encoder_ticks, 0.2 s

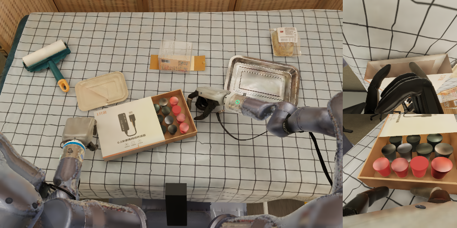R joints 54 -97 9 -56 -110 26 60, 380 -33 19, -51 64 -58, 84 51 -17, 34, tips -2 95 118, -16 123 141, -25 79 102, -36 79 79, -53 78 71. L joints -37 -94 13 -113 32 101 46, 265 276 32, 12 -53 -84, 98 22 0, 33, tips 34 92 116, 61 120 134, 54 77 86, 61 79 67, 72 81 52. Camera -3 -1 860, 41 4 -91, 7 -100 -2
2657,941,2150,1414,793,2343,2733,34,-2,95,118,-16,123,141,-25,79,102,-36,79,79,-53,78,71,1628,982,2194,760,2416,3195,2570,33,34,92,116,61,120,134,54,77,86,61,79,67,72,81,52

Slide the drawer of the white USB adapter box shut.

2641,921,2218,1369,835,2276,2638,40,-2,95,117,-16,122,140,-25,79,102,-36,79,79,-53,78,71,1628,982,2194,760,2415,3195,2570,40,34,92,115,61,119,134,54,77,86,61,79,67,72,81,52
